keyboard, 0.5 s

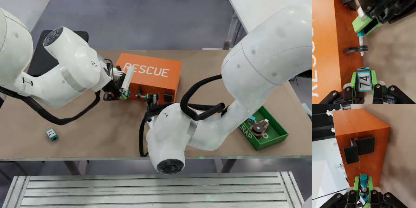R -13 647 594, -17 29 94, -7 95 -30, 13. L -110 644 623, 44 86 25, -19 36 -91, 24. Camera 713, 1 75 66, 100 -2 0

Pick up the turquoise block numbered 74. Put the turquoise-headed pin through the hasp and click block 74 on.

R> a13 f1 w3 x13 L> x24
